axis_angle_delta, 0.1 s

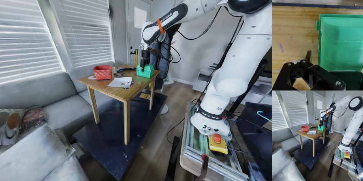R 519 -116 49, 0 0 -100, -3 100 0, 87. Camera 190 599 302, 43 -74 -52, -86 -51 1

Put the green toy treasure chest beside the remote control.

position: -0.5 0.6 -0.3; rotation: 0.18 -0.17 -0.97 1.2
